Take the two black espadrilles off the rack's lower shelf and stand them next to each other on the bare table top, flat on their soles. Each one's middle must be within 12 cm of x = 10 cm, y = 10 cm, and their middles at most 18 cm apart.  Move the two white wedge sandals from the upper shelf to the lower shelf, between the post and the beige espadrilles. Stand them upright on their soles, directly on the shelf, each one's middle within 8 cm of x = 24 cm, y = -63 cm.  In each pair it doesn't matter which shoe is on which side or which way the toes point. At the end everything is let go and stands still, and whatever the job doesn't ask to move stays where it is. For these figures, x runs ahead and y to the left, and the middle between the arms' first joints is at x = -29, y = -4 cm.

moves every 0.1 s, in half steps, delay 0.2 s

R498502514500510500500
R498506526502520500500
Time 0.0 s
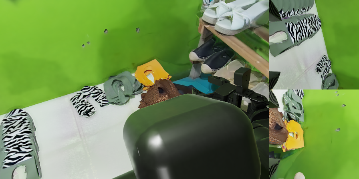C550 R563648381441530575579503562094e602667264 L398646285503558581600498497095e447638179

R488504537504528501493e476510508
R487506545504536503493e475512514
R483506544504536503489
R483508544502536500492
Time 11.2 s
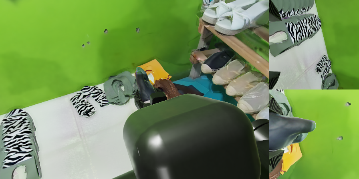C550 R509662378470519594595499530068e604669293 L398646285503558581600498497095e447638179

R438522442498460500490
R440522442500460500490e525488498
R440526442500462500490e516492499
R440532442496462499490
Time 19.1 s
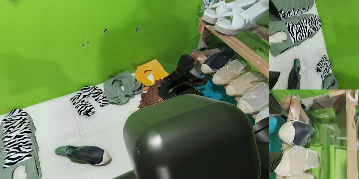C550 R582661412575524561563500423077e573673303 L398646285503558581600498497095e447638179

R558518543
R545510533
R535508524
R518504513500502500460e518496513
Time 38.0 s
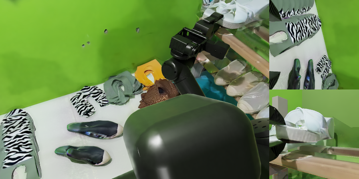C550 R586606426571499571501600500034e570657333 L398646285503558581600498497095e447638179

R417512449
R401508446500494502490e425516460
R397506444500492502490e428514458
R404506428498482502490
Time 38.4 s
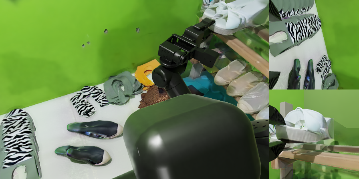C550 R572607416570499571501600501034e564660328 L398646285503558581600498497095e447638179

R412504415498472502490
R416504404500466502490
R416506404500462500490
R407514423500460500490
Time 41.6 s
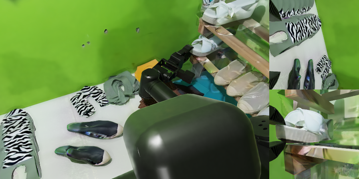C550 R576662452569499573501600501043e551645339 L398646285503558581600498497095e447638179

R500504500498500502513
R500508498
R501512496
R498508498
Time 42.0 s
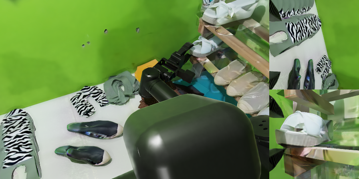C550 R576662452569499573501600501064e551645339 L398646285503558581600498497095e447638179

R500504498
hold
hold
hold
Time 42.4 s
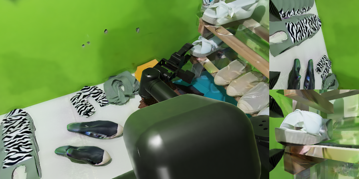C550 R576663451569499572500600501064e551646339 L398646285503558581600498497095e447638179

hold
R482496483496496501500
R467492465493494505500
R451470454493490505500
R445448451493486507500
R446418455499484504500
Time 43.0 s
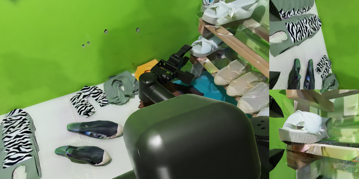C550 R571661445567507574496600494064e555650337 L398646285503558581600498497095e447638179

R451406452500484500500
R464384456505488497492
R476364458509492493492e525520486
R495356469509500493492e499516484
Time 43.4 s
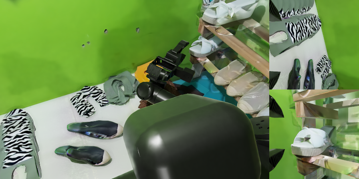C550 R561640436559505580498600495061e563652337 L398646285503558581600498497095e447638179

R519378481506510501495
R541406508504520501500
R552424528504524501500
R550464532500522500500e467460527
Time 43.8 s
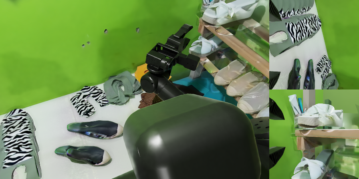C550 R565617434566500575500600500055e563651338 L398646285503558581600498497095e447638179

R538486528500516500500e473468518
R518502515500508500500
R509498505
hold
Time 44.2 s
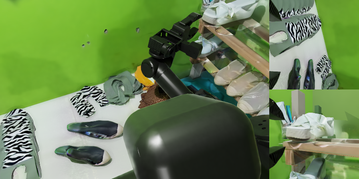C550 R572614439572500569500600500055e559646342 L398646285503558581600498497095e447638179

hold
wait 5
R511500510500504500500
R519500521498506500500
R526498526498508500500
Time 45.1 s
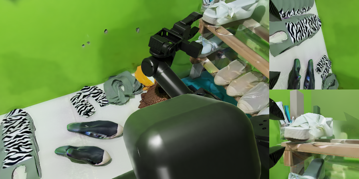C550 R572614439573499568501600501055e558644343 L398646285503558581600498497095e447638179

R526496526500508500500
R526498526500508500500
R527498524500508500500
R523498520500508502500
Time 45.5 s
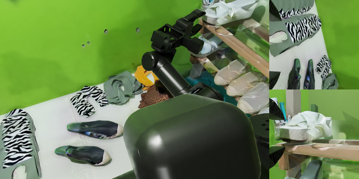C550 R578614446577499564501600500055e555637346 L398646285503558581600498497095e447638179

R518498517500506502500
R509500509500502500460
R504502503498500500460
R502502500498500500460
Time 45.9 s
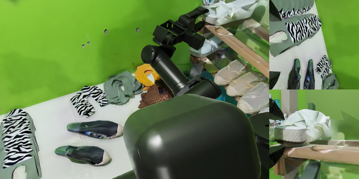C550 R581614448579500562500600500040e553633348 L398646285503558581600498497095e447638179

R502496500500500498469
R502498500500500500469
R502498500500500500469
R492498497
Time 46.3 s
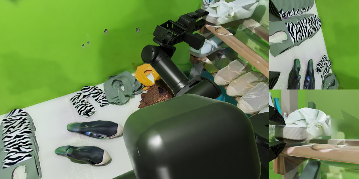C550 R581614448579501562500600499033e553632348 L398646285503558581600498497095e447638179

R484498496
R481500495
R483500495
R490500496500500500519
R496500499500500500519
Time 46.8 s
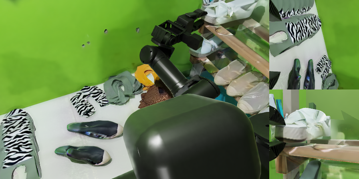C550 R578614447579500562500600499032e552632348 L398646285503558581600498497095e447638179

R498500500500500500517
R496498499500500500508
hold
hold
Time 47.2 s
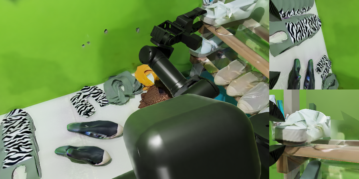C550 R578614447579500561500600500050e551632348 L398646285503558581600498497095e447638179

hold
hold
R507500505
R517500509
R519498507
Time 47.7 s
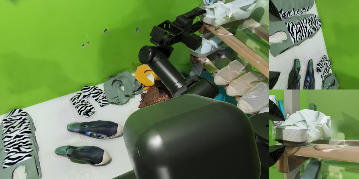C550 R578614448579500562500600499050e552632348 L398646285503558581600498497095e447638179

R516498504
R510502504500500500460
R506502501500500500460
R504498499502500500460
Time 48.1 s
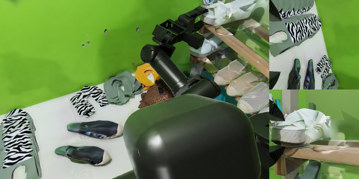C550 R580614449579501562500600499043e552632348 L398646285503558581600498497095e447638179

R502496500502500500466
R502498500500500498466
R502498500500502498466
R500480498e511492508
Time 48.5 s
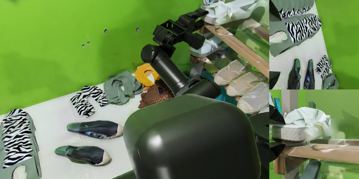C550 R580614449579501562500600499035e553632349 L398646285503558581600498497095e447638179

R497462493e517490511
R495454493
R492458497
R496474499
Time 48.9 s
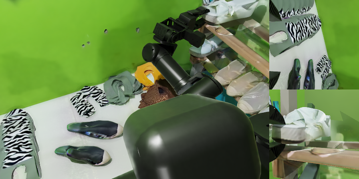C550 R580610448579501561500600499035e554630350 L398646285503558581600498497095e447638179

R500486500
R500494500
R498494500
R498496500
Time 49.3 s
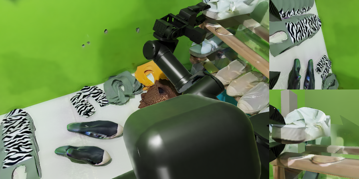C550 R580607447579501561499600499035e555630350 L398646285503558581600498497095e447638179

R498496500
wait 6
R476502484
R453504466500498500490
R427512450500494502490
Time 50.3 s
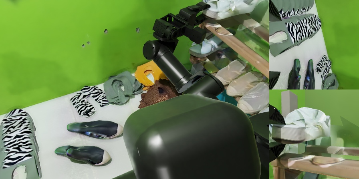C550 R579606446580499561501600500035e554631349 L398646285503558581600498497095e447638179

R420516441500492502490
R420514427500486502490
R426512414500480502490e487594425
R434508401500470502490e496606408
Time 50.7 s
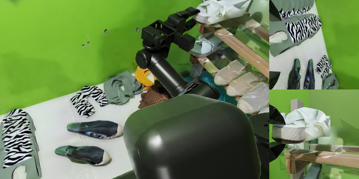C550 R561607432575498567502600500035e553643341 L398646285503558581600498497095e447638179

R440514393497466506490
R444510390499466504490
R436510389502464502490
R440526393500464502490e522560412
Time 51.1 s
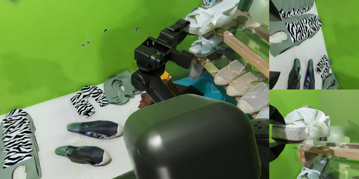C550 R550608414560500580501600500035e555658327 L398646285503558581600498497095e447638179

R439540399498464502490e519556404
R463578427493476507490
R487610453493486509490
R506628477491496507490
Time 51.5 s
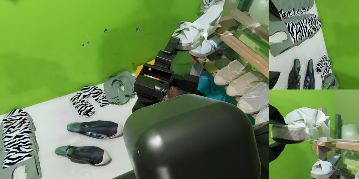C550 R539615394540501592499600500035e560668311 L398646285503558581600498497095e447638179

R510632485489500506490e520520434
R528622504489506506490e511514453
R544616517487512508490
R570568545491520505490
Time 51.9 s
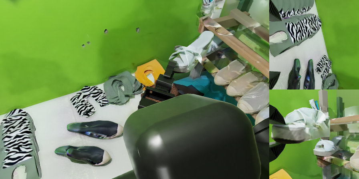C550 R542643392540510591492599493035e565672302 L398646285503558581600498497095e447638179

R583528566493524503490
R590500575497526504490
R584498574497524506490
R578498571497524506490
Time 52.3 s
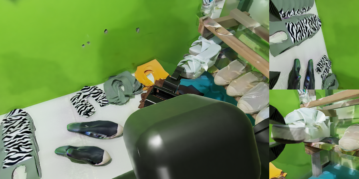C550 R556649402551515585488599490035e567671306 L398646285503558581600498497095e447638179

R576496569499522504490
R571498564499520504490
R570500559497518504490e494474550
R565502553498516502490
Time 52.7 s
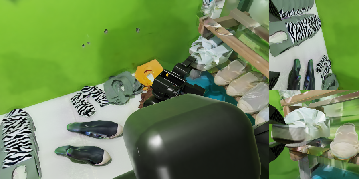C550 R572649418563518575483598491035e566666318 L398646285503558581600498497095e447638179

R562506546500514502490
R555514539500510502490
R549518534500508502490
R531526519498506502490
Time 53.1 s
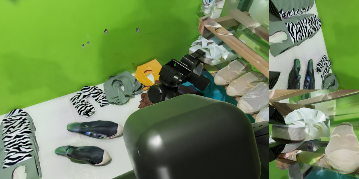C550 R583651427569519570481598492035e567663325 L398646285503558581600498497095e447638179

R517530509
R510540504497502504514
R510546504497500506500
R510548502495500505515
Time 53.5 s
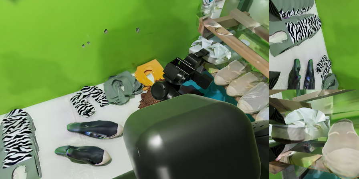C550 R586654429570518569481598494036e569661327 L398646285503558581600498497095e447638179

R510534500498502502508e488510484
R506524499498502502536e484508485
R503520496495502503533
R504508499498500502525
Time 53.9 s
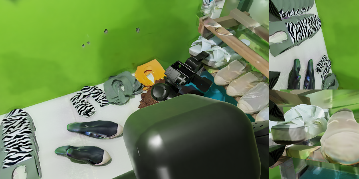C550 R588660429570520568480598492065e568662326 L398646285503558581600498497095e447638179

R502508498498500502510
R502508498
R500510498
R500510498
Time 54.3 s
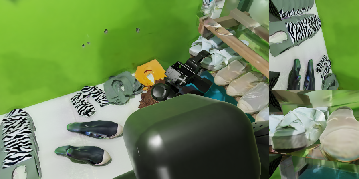C550 R588660429570520568480598492082e568662326 L398646285503558581600498497095e447638179

R502506498
R502504498
hold
hold
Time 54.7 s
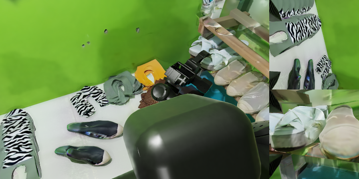C550 R588661429570521568479597491082e567663325 L398646285503558581600498497095e447638179

hold
R484496485
R468490471500496500500
R449478464500490502500
R443466465500488500500
R440456468500486500500
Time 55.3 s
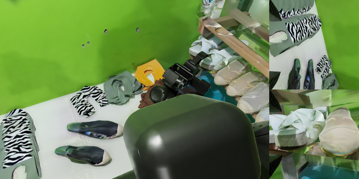C550 R583659424568521570480597491082e566664322 L398646285503558581600498497095e447638179

R442454471500484502500
R457464479502486502500
R468474485502490500500e509502497
R483488493e510500504
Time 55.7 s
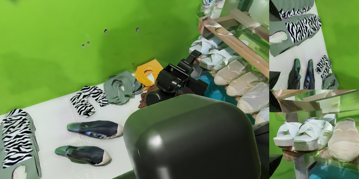C550 R571650418561521577480597489082e565667318 L398646285503558581600498497095e447638179

R494492499
R498496502
R498496502
R498496502
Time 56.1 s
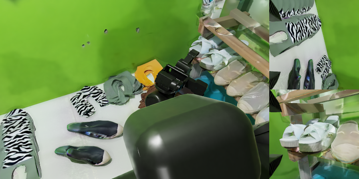C550 R570649418560521578481597488082e566667317 L398646285503558581600498497095e447638179

R498496502
hold
hold
hold
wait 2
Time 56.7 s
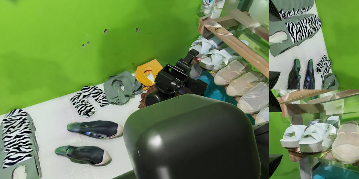C550 R570649418559521578481597489082e566667317 L398646285503558581600498497095e447638179

hold
hold
hold
hold
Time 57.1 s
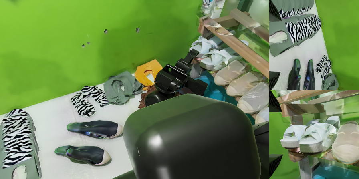C550 R570649418559521578481597489082e566667317 L398646285503558581600498497095e447638179

hold
hold
hold
hold
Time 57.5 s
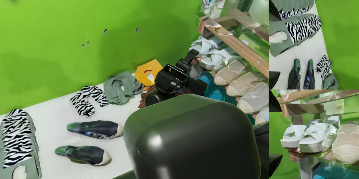C550 R570649418559521578481597489082e566667317 L398646285503558581600498497095e447638179

done
